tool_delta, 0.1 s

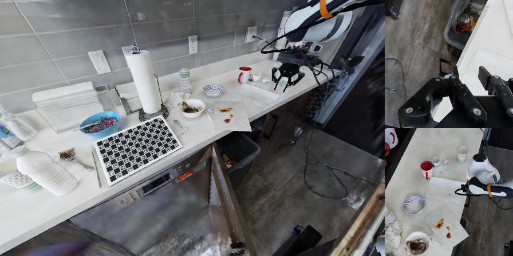R 430 328 665, -6 100 1, -83 -6 56, 38. Camera 451, -3 65 76, 100 5 0

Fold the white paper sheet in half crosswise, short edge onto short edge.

R466516529502498520501
